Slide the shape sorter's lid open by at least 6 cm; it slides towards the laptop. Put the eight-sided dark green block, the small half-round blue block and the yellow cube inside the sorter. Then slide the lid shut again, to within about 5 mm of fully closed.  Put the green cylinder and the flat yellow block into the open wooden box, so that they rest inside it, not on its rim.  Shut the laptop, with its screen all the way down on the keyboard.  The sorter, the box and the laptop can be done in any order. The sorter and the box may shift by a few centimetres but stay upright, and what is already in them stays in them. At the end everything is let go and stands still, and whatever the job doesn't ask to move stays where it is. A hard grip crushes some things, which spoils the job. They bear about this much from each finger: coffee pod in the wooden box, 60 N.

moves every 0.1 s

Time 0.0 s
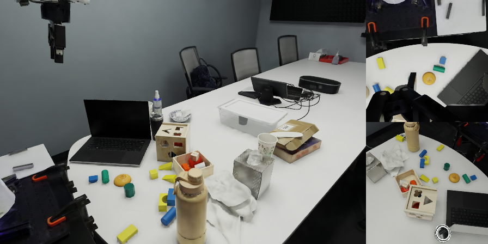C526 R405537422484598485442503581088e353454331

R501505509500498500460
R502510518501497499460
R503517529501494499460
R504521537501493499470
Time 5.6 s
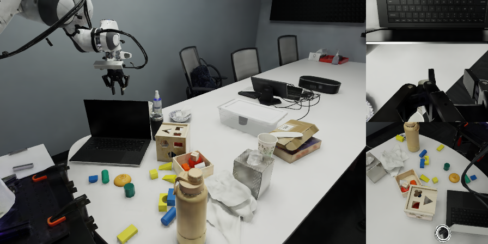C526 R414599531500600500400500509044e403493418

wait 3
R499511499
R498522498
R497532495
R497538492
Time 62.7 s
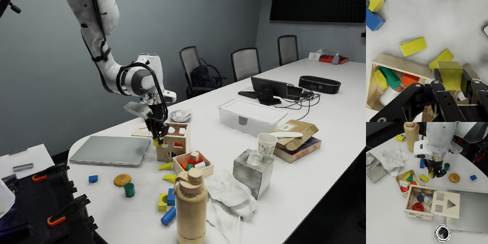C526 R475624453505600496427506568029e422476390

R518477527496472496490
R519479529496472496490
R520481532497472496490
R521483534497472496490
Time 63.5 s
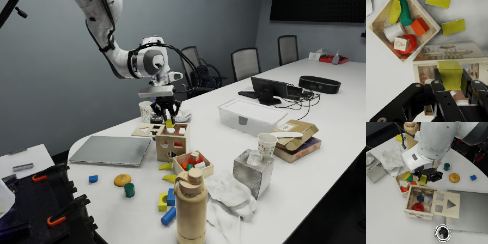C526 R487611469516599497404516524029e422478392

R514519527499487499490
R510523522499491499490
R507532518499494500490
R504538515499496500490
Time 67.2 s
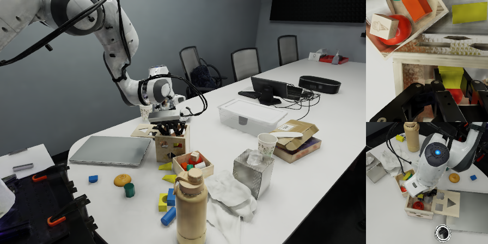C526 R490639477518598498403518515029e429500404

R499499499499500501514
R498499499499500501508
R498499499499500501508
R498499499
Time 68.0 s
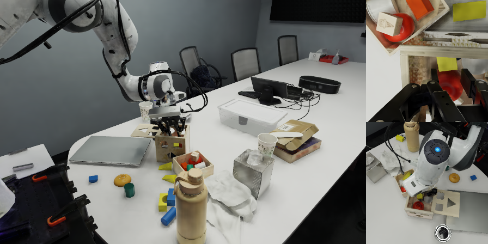C526 R491633477518598498403518515037e429496402

R486446481
R478453472
R469469463500499503500
R464481456500500505500
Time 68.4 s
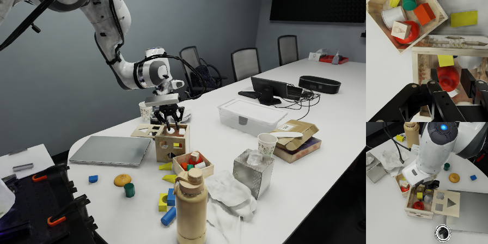C526 R488621472518598497403518516037e425485397

R462492453501500505500
R462498454502500505500
R462504456503500505500
R463507458503501505500
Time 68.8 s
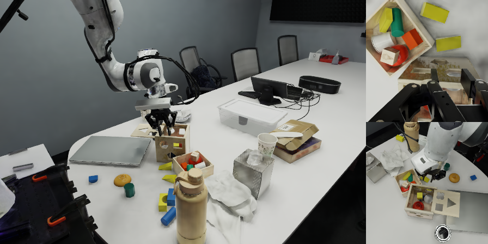C526 R480622460514599496402515516037e423478392

R464509459503501505500
R466511460503501504500
R468511461504501504500
R469512461504501504500
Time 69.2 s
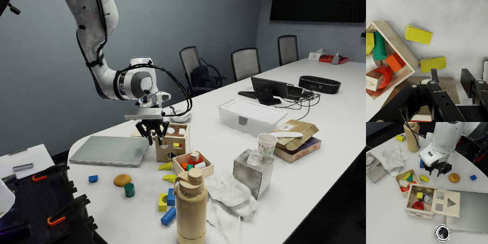C526 R471627449509600496402509517037e423476388

R471512461503501503500
R472512460503501503500
R473512461503501503500
R473512461503501502500
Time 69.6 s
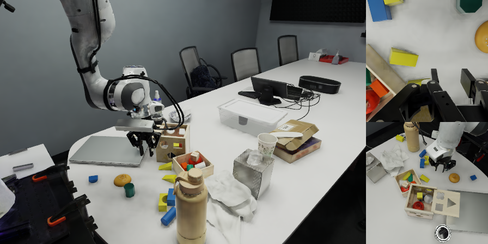C526 R463633439504600497402505519037e424475386

R474511461503501502500
R474511461503501502500
R482505472
R484505475
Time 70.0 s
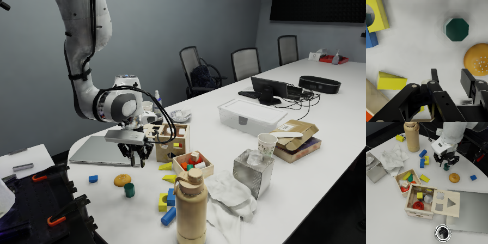C526 R456638429501600498402502520037e424475385

R486504477502500500500
R486505478
R489503484502501500500
R490503487
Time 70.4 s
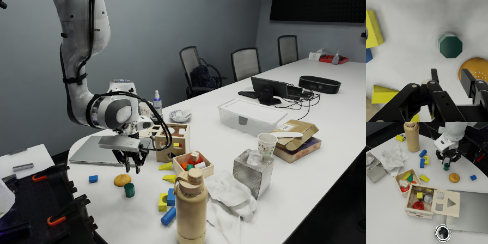C526 R452640423500600498402500520037e425475385

R492503489
R492503489
R493504490
R493504492
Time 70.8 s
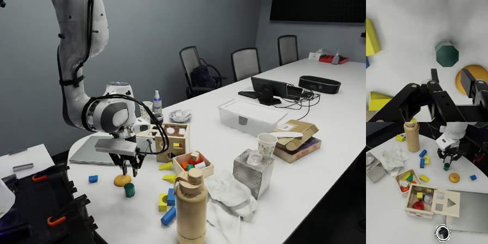C526 R450641419500600498402500520037e425475385

R494504493
R494504493
R495504493502502500500
R496502495e501502501
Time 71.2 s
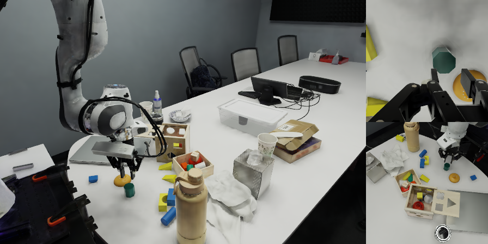C526 R448642417499600498402500520037e425476386

R499501497
hold
hold
hold
hold
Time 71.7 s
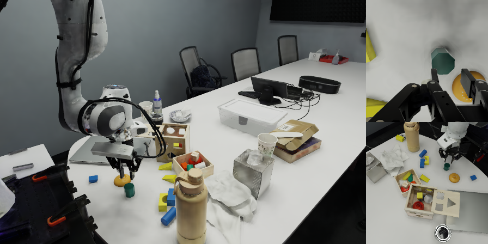C526 R448642417499600499402499520037e425476386

hold
hold
hold
hold
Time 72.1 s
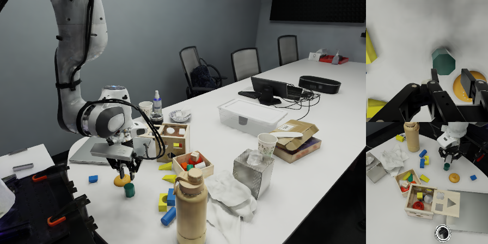C526 R448642417500600500402500521037e425476386

hold
hold
R499511501500499500527
R499520500500497500527
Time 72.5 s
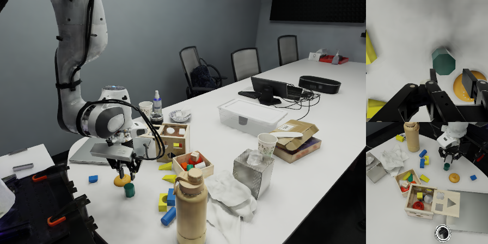C526 R448643417499600501402499522045e425477386

R499526500500497500524
R501523501499496499514
R504522503499496499505
R505520505499497499500
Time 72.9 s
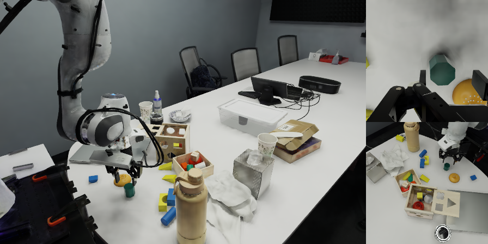C526 R447649415499600501402499521065e427481390

R506518505499497499500
R506516504
R506515504
R505514504
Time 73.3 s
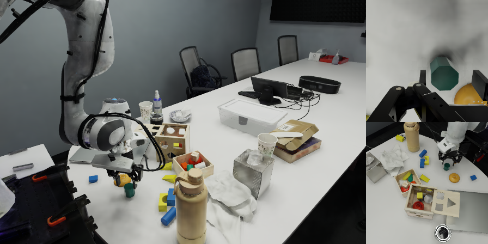C526 R447653416499600501402499520065e429485393

R505514504
R505513504
R505510504
R505507504
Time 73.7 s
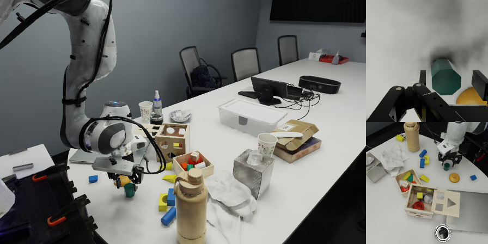C526 R447655416499600501402498519065e430488394

R505504504
R504503504
R503502504
R502502502
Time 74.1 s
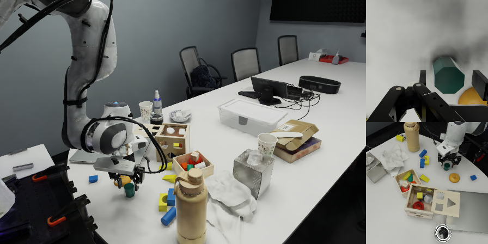C526 R448656417500600500402499518065e429488395

hold
hold
hold
hold
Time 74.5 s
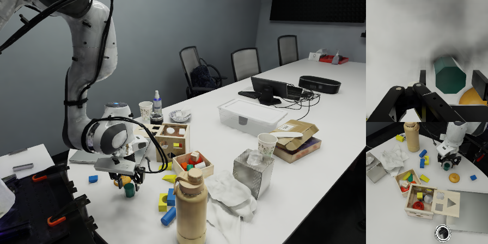C526 R448656417500600500402500518065e429489396

hold
hold
R499499500500501500460
R499499500500501500460
R499499500500500500460
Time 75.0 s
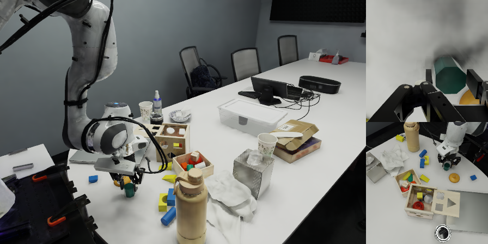C526 R448656417500600500402500519046e429489396

R499499500500500500460
R499499500500500500460
R499499500500500500462
R499487500500500500462
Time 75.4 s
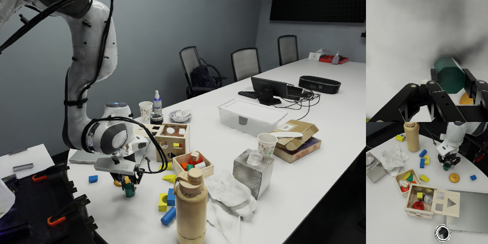C526 R448656417500600500402500519038e429488396

R499476500500500500462
R502465504
R503456508
R507452514500497502490
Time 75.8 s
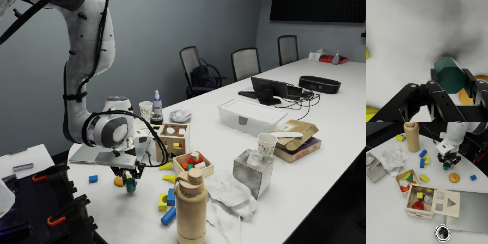C526 R450651420500600501402500519038e428484392

R511451518500494503490
R515454521500491503490
R520457524500489503490
R523462527500488503490
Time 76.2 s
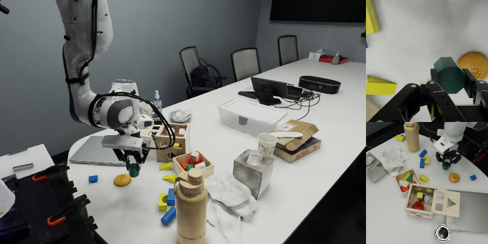C526 R453639428498600501401498513038e427476382

R523466530500487503490
R523469532500487504490
R524471533500487504490
R525473534500486504490
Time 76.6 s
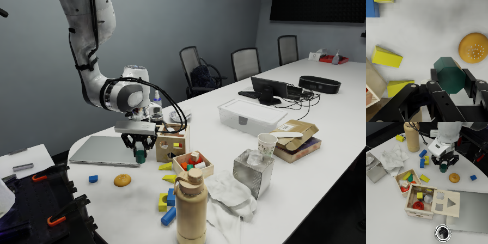C526 R459630438495600500400495502038e427474378

R525474535500486504490
R525475536500486505490
R525477537500486505490
R526480539500486506490
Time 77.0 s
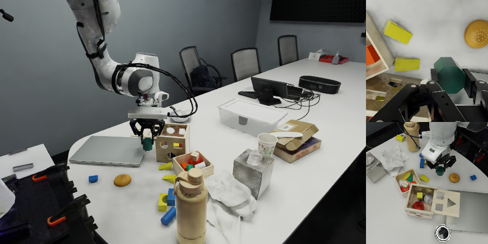C526 R465622448492600498401492490038e428474378

R527481539500486506490
R527483540500487506490
R528484541501487506490
R528486542501487506490
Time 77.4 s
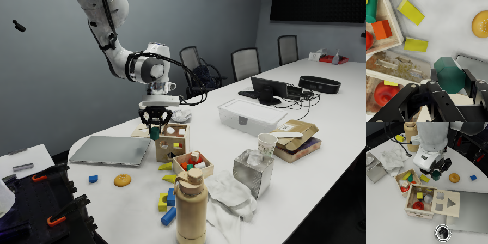C526 R471616459489599496403489479038e431478380

R528487544500487506490
R528491545500488505490
R528494547500489505490
R525502541500491505490
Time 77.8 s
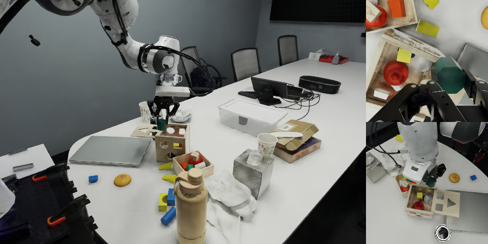C526 R477611471487599494406486470038e434485385

R523508534500493504490
R519516525501495504490
R517520517501496503490
R514528509500497502490
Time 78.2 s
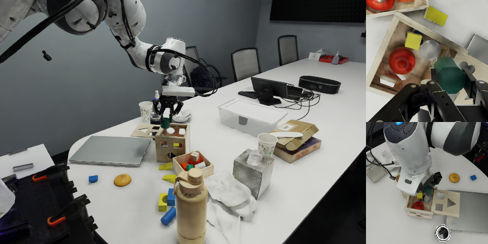C526 R480615478484599495407483467038e437494390

R512533504500497501490
R510537502499497500490
R510539502500497499490
R511538503501497498490
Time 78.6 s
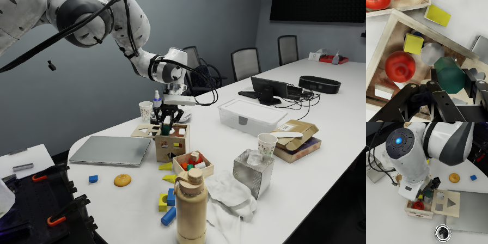C526 R480623478481598493408480467038e438500393

R513534504501497498490
R513529503501497498490
R514520503501497497490
R514517503501497497490
